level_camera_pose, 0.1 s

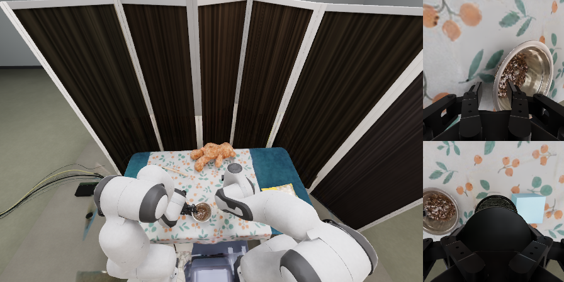R 112 950 437, 0 100 -1, 100 0 4, 82. L -113 1091 415, 54 84 0, 84 -54 5, 37. Camera 1131, 1 71 70, 100 -1 0
R528738359500600499600500504082 L472773354554584500584446505037

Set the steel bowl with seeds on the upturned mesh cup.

R528738359500600499600500505042 L472773355554584502584446504000
